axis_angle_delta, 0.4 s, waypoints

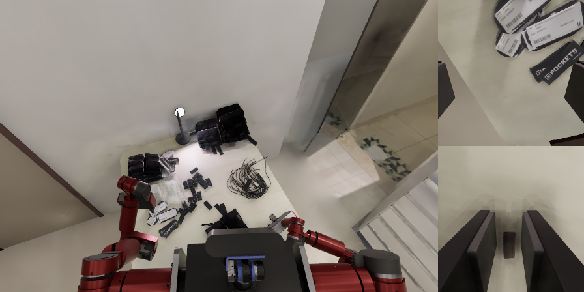R 330 -221 16, 28 19 -94, 57 -82 0, 18. L 374 434 163, 0 0 -100, -3 -100 0, 78. Camera -85 39 1232, 62 1 -78, -2 -100 -3

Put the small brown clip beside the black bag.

right position: 0.0 0.0 0.0; gripper: 0.2
left gripper: 7.7
